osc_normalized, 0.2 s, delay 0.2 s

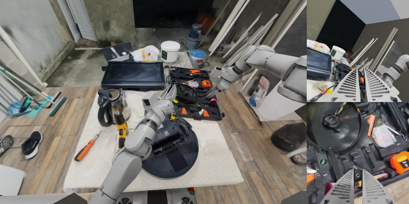R 636 -365 41, 14 27 -95, 89 -46 0, 21. L 512 -80 228, 89 -46 0, -40 -77 50, 15. Base. Head 0 49. Camera 45 25 651, 66 -1 -75, -1 -100 1

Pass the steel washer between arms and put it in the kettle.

[-0.005, 0.002, 0.013, -0.006, 0.001, 0.007, 0.86, 0.001, 0.000, -0.004, 0.000, 0.000, 0.000, 0.75, 0.000, 0.000, 0.000, 0.000, 0.000]
